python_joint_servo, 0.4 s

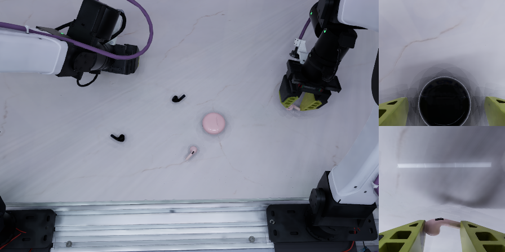R joints -4 106 64 -65 -11 1, 247 -289 29, -28 22 -94, -13 -97 -19, 32. L joints -31 107 55 -3 -11 -15, 388 110 27, 58 -12 -81, -20 -98 0, 69. Camera -98 -51 706, 41 -1 -91, -2 -100 0
right.servo_j([-0.062, 1.849, 1.117, -1.127, -0.198, 0.019])
right.gripper.move(0.032)
left.servo_j([-0.541, 1.867, 0.961, -0.051, -0.191, -0.263])
left.gripper.move(0.069)

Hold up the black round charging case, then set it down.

right.servo_j([-0.102, 1.778, 1.146, -1.036, -0.338, -0.317])
right.gripper.move(0.028)
left.servo_j([-0.533, 1.899, 0.954, -0.014, -0.175, -0.243])
left.gripper.move(0.070)
